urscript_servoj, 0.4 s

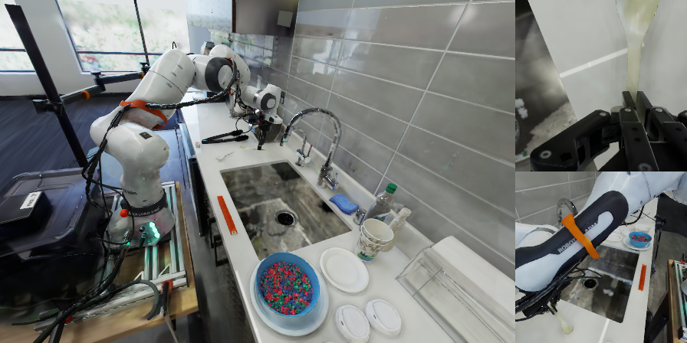R joints 36 48 -4 -77 6 113 51, 562 386 56, -20 -7 -98, 35 93 -14, 10. Camera 123 -609 634, 33 75 -57, 93 -36 7
servoj([0.6316, 0.8451, -0.0661, -1.3457, 0.1027, 1.9809, 0.8919])
rq_move(227)

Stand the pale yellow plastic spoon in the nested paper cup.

servoj([0.6368, 0.8018, -0.0684, -1.3755, 0.0963, 1.9464, 0.8978])
rq_move(255)
